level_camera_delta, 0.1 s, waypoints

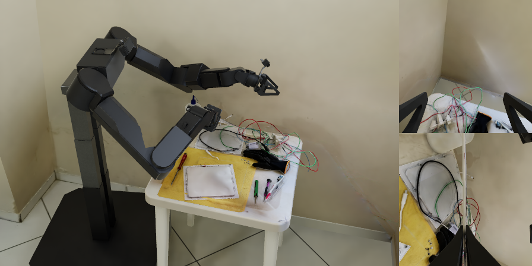R 65 1030 1609, 25 57 78, 40 -80 45, 3. L 329 929 1688, 92 33 -19, -10 -26 -96, 99. Camera 1232, 0 56 83, 100 0 0

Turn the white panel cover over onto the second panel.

R511495516494492491497 L500500501500500501500
